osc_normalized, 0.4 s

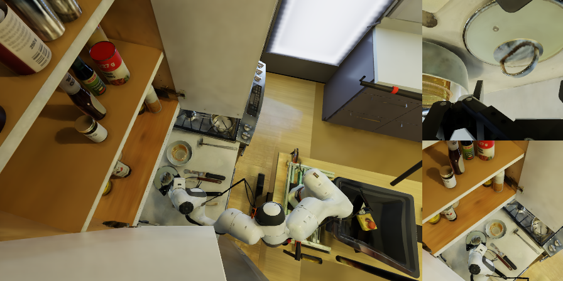R 825 102 99, 57 -40 -72, 58 82 0, 85. Camera 506 251 1352, 9 -35 -93, -97 -25 0

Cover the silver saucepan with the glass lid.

[0.076, -0.050, -0.096, 0.000, 0.000, 0.000, -0.93]
